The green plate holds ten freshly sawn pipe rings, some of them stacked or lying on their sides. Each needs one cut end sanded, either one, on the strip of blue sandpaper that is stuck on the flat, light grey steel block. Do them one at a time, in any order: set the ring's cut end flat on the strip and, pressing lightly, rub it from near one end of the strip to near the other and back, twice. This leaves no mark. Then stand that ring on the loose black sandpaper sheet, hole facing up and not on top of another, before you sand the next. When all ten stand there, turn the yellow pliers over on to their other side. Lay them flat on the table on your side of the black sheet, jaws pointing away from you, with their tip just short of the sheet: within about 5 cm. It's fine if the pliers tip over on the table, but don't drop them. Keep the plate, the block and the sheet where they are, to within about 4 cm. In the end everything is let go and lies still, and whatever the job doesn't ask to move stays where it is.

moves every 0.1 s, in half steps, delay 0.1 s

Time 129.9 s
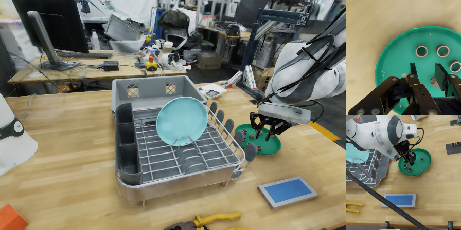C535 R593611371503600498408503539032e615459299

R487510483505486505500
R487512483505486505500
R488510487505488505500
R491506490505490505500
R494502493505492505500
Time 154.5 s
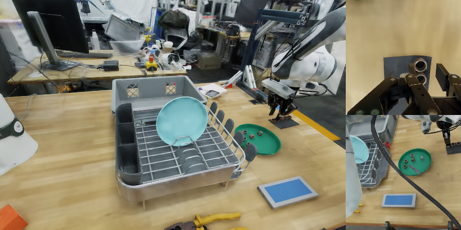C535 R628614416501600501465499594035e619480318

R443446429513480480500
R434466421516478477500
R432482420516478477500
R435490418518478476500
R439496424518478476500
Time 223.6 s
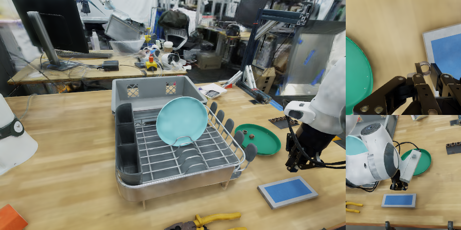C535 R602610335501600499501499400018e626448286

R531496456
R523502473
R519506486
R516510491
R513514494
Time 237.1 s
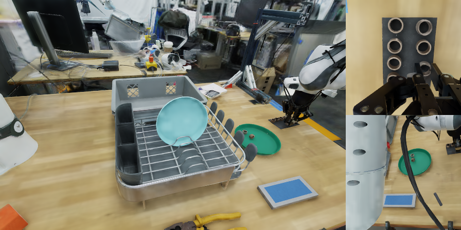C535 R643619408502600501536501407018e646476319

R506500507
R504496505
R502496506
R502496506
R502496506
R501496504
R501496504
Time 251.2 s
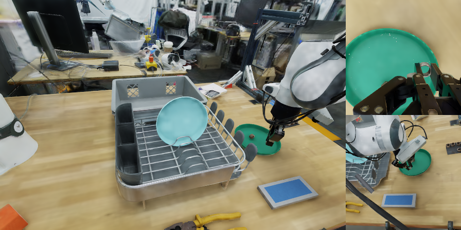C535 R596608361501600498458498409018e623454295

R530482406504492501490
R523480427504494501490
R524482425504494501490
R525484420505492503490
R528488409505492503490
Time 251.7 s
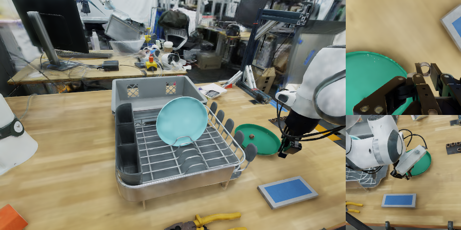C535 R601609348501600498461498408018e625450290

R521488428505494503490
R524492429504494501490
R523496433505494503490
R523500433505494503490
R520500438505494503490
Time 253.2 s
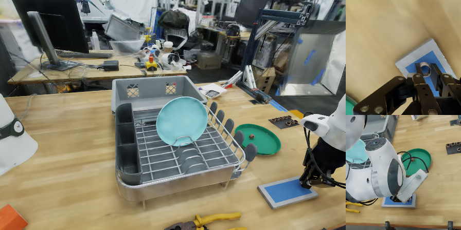C535 R609615326501600498467498406018e626449288

R498508501
R497504503
R495502504
R495502504
R495502504
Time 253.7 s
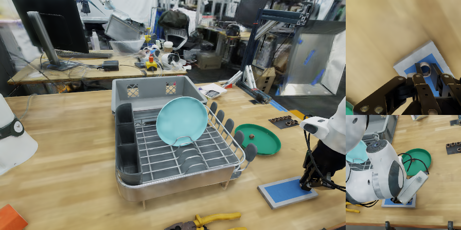C535 R609617325501600498467498406018e625450290

R496502501
hold
hold
hold
hold
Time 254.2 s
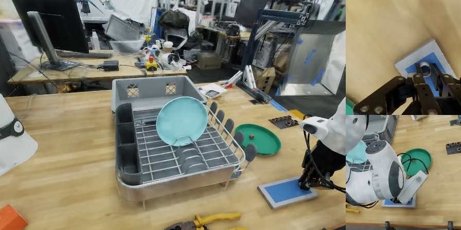C535 R608617326500600499468500405018e625450290

R499502498
R499506498
R480510489
R461514480
R445514476
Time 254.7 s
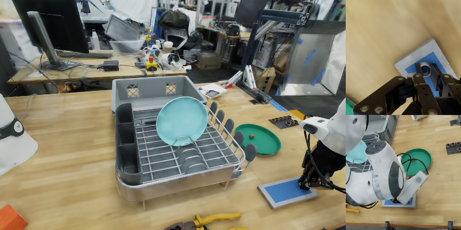C535 R608617326500600500467500406018e623450289

R434514473
R434516473
R435516475
R436516479
R436514479
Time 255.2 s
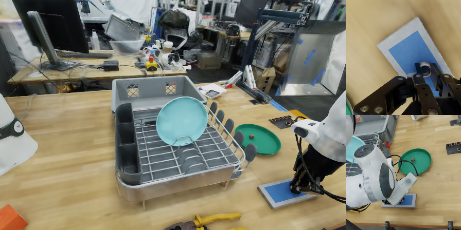C535 R599617322500600501468501405018e619450288

R434514479
R434514479
R434512479
R436512479
R445510482
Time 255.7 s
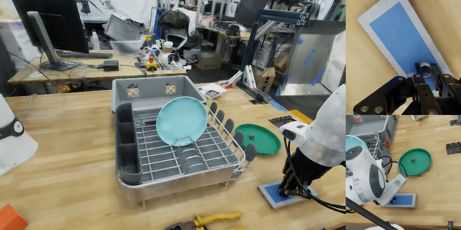C535 R588617319499600502468502405018e614451285

R454510484495500497490
R497504497495500497490
R538498508495502497490
R544498510495502497490
R560498514495502497490
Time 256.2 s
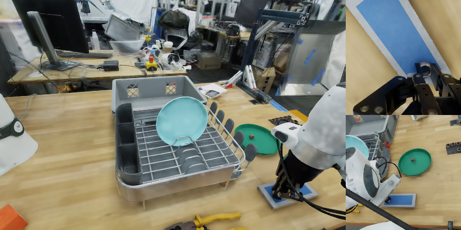C535 R584617318499600502468502405018e612451284

R568498514495500497490
R577498514495498497490
R580500513495498497490
R582498512495496497490
R582496510495496497490
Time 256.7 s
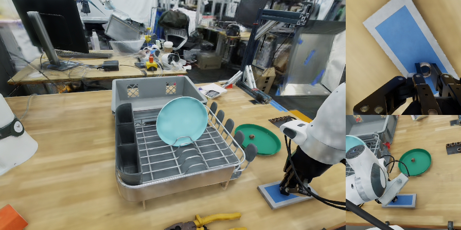C535 R591617321499600502466502406018e615451286

R593498513495496497490e555492518
R609498517496496499490
R613496516496496499490e568490518
R629500522496498499490e574492525
R617498517
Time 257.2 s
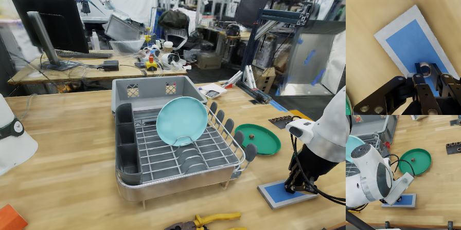C535 R598617324499600502467502406018e618451288

R583500508
R518502489496496499490
R469504478496496499490
R448504471496496499490
R435504468496496499490
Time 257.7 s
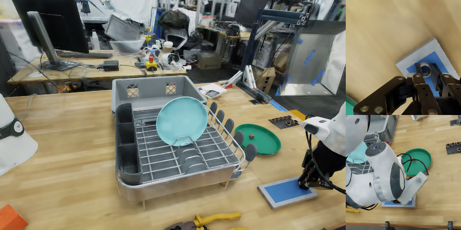C535 R607617326500600502467502406018e623451290

R429504468
R430506472
R433506477
R436508481
R439512482
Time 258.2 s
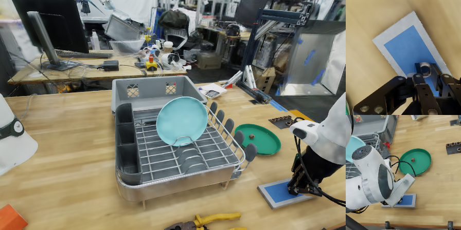C535 R595617321499600502468502405018e617451287

R439512482495502497490
R436514481493502498490
R436516481493502496490
R443516483493500496490
R450514483493500496490
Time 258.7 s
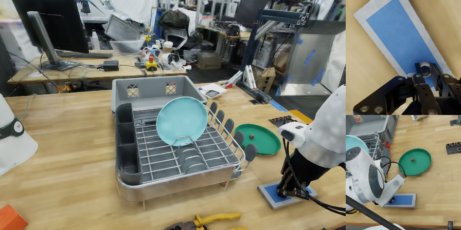C535 R587617319498600503468502405018e613451285

R492506494493500496490
R533498505495500495490
R539498506495502495490
R555500510495502495490
R570498513495500497490
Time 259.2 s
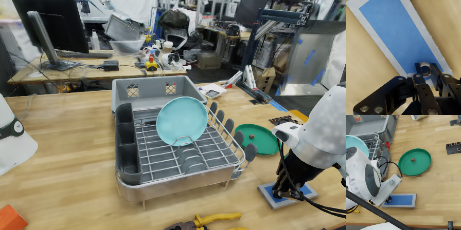C535 R584617319499600503468502405018e612451285

R583498516495500497490
R590498516495498497490
R587498513495498497490
R582498510495498497490
R579498509
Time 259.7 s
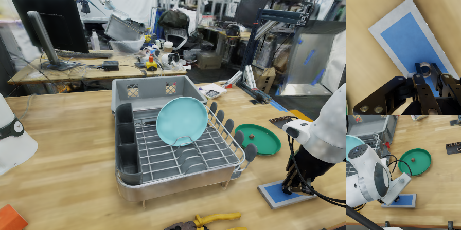C535 R594617322499600502466502406018e617451287

R575498508
R563496503
R559496502
R552496500
R550496500
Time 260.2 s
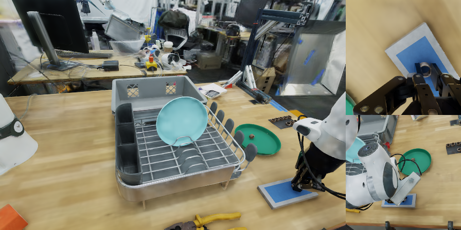C535 R603617325500600501466501406018e621451289

R548496499
R544498500
R542498501
R542498501
R541496499
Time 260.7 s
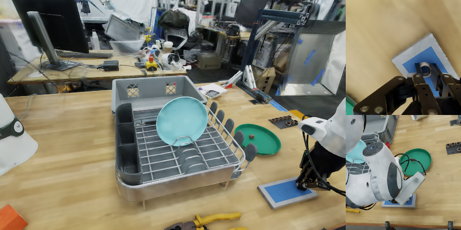C535 R606617326500600501466501406018e623451290

R537496498
R532496497
R528496496
R524496495
R500500500500500500490
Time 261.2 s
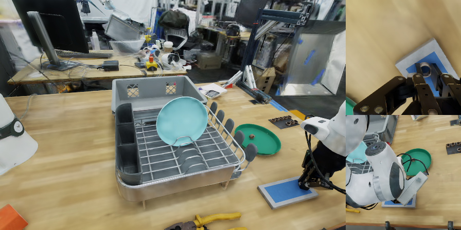C535 R608617326500600501466501406018e624450290

hold
hold
hold
hold
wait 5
R500472500
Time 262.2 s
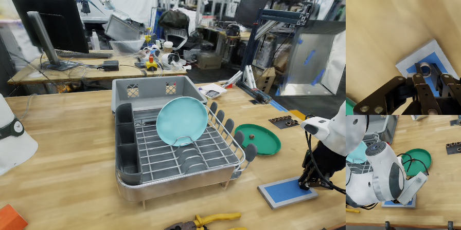C535 R609617326500600501466501406018e624450290

R500446500
R508436527500492500490
R517430553500484500490
R529432575498480501490
R536446590498478499490
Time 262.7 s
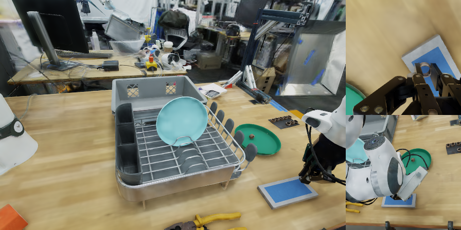C535 R609612330499600502471502404018e627447286

R538460597498478499490
R534472598498476499490
R522482571496482499490
R521490573495482497490
R522496577495482497490
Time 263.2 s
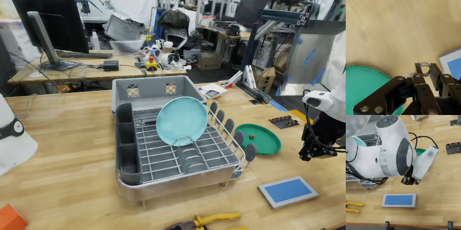C535 R615605345499600503483503401018e633446285

R525498590495478497490
R523500575495484497490
R526502578493484498490
R528504584493480498490
R531504595496478499490
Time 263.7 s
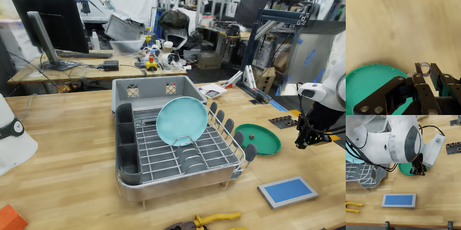C535 R619604358499600503494503400018e634448289

R526504578496482499490
R529506579495482497490
R528508584495480497490
R529506596495478497490
R526506578495484497490
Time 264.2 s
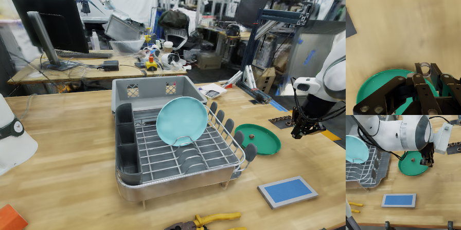C535 R623605371499600503506503400018e636452296

R529508581495482497490
R532510584495480497490
R535510596495476497490
R530508579495482497490
R532514583495482497490
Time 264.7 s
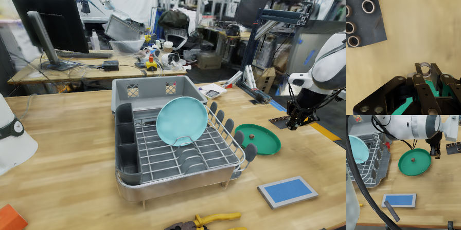C535 R628606386499600502519502402018e639458304

R533518586495480497490
R533520595495478497490
R530516579495484497490
R530526569496486499490
R529532558496486499490
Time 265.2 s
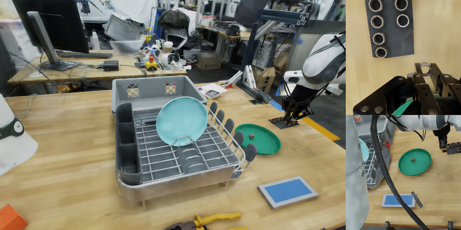C535 R631609398499600502529502404018e641465311

R527536553495486497490
R528534546495488497490
R521524538497492497490
R523520529497494497490
R522514521
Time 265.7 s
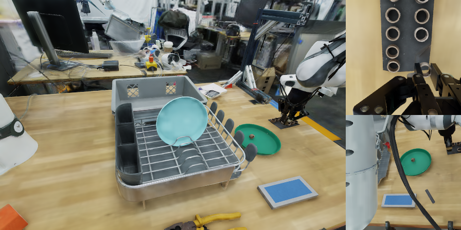C535 R634615404499600501535501406018e643472316

R523512516
R525512514
R525512514
R527512513
R525510514
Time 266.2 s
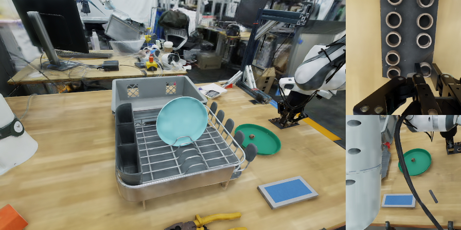C535 R635619405499600500536501407018e643475318

R521504515
R519500515
R517496516e520508505
R517496516
R516496514
